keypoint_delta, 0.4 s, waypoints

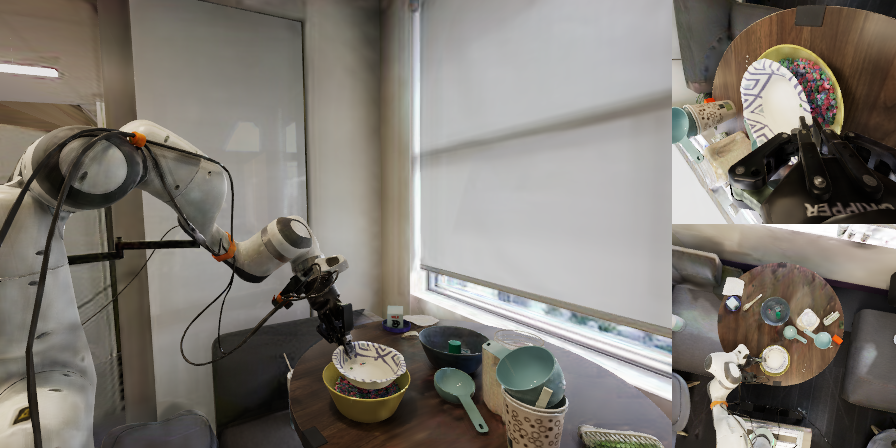R 20 322 690, 41 77 -48, -50 64 59, 10. Camera 418, 0 7 100, 100 2 0

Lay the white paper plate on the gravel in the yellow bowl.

R500516493499502501493507506
